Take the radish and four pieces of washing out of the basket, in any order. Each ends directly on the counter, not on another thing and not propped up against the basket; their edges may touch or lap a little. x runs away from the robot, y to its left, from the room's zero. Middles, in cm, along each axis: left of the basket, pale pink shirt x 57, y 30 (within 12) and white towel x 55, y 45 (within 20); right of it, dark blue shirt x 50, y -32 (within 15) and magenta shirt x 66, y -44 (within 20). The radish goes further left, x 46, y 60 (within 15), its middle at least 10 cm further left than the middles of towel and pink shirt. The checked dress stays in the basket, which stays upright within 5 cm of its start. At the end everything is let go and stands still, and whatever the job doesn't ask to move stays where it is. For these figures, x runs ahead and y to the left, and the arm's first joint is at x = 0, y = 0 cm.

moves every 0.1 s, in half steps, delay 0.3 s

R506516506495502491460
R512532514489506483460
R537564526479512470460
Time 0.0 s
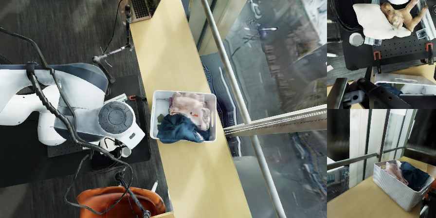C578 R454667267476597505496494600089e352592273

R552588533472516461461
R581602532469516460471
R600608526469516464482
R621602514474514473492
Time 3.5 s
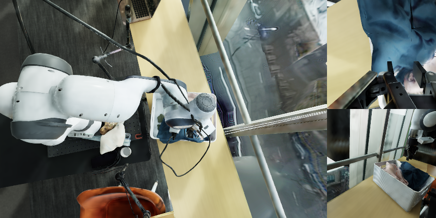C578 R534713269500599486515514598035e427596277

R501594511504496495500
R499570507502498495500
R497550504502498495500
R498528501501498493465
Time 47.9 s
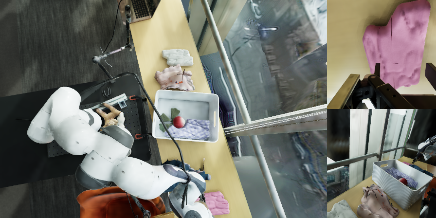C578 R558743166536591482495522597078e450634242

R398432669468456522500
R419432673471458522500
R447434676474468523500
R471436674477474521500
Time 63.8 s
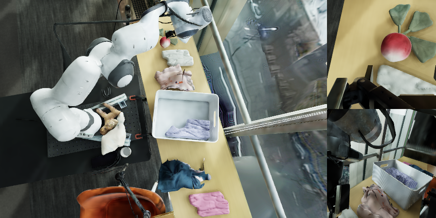C578 R513730420460587530587526542089e447647328

hold
hold
hold
hold
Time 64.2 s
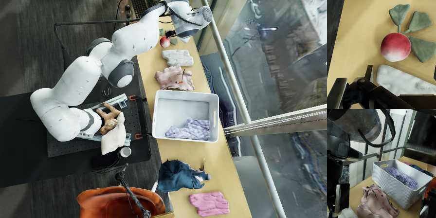C578 R513730420460587530587526542089e447647328

hold
hold
hold
hold
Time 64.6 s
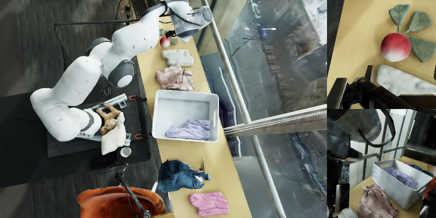C578 R513730420460587530587526542089e447647328

hold
hold
hold
hold
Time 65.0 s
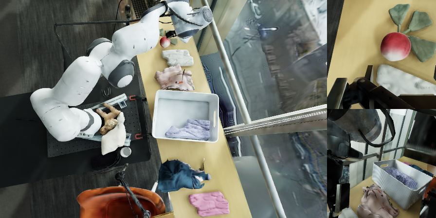C578 R513730420460587530587526542089e447647328

done
